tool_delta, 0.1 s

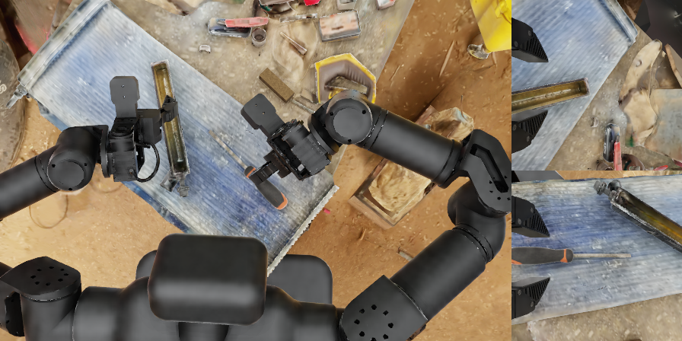R 22 1276 232, -27 96 0, 71 19 68, 54. L -227 1268 371, 0 82 57, 100 0 0, 63. Camera 1429, 0 98 17, 100 0 0

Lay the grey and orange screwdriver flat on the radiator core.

done
